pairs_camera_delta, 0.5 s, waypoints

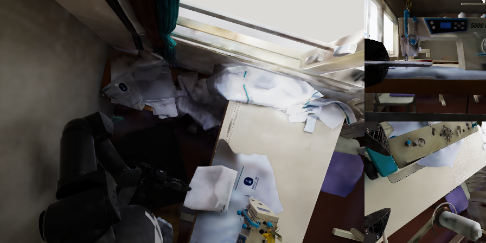R 245 859 677, 39 -46 80, 72 69 5, 92. L 30 301 934, 94 33 9, -6 -10 99, 2. Camera 952, 1 9 -100

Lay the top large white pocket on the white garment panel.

L: position x=+13 y=+16 z=+4 rotation rx=+0.5 ry=+0.1 rz=+3.5 grip=-2
